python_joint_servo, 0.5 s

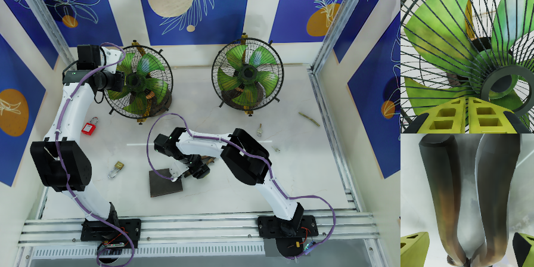R joints 60 129 97 -68 19 -61, 242 -1 16, 18 -31 -93, 84 54 -2, 71. L joints 0 98 94 -42 12 12, 475 275 253, 67 -18 -72, -26 -96 0, 0. Camera -178 -13 962, 51 0 -86, -2 -100 -2
right.servo_j([1.043, 2.259, 1.694, -1.187, 0.325, -1.061])
right.gripper.move(0.071)
left.servo_j([0.007, 1.712, 1.645, -0.734, 0.202, 0.211])
left.gripper.move(0.000)

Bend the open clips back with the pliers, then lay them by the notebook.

right.servo_j([1.049, 2.255, 1.690, -1.169, 0.325, -1.047])
right.gripper.move(0.072)
left.servo_j([0.005, 1.731, 1.645, -0.742, 0.190, 0.210])
